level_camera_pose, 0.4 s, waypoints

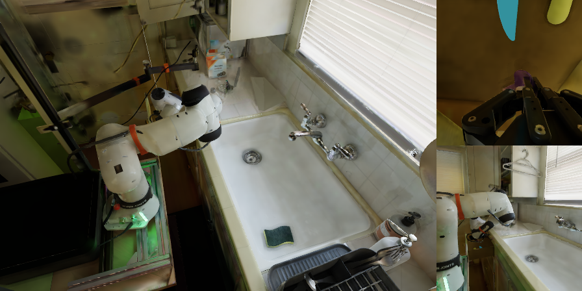R -337 942 1128, -11 84 53, -95 7 -31, 4. Camera 1008, 0 74 67, 100 0 0
R416735532489584553405507469004

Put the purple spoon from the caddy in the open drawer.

R416744530491584553405508470004
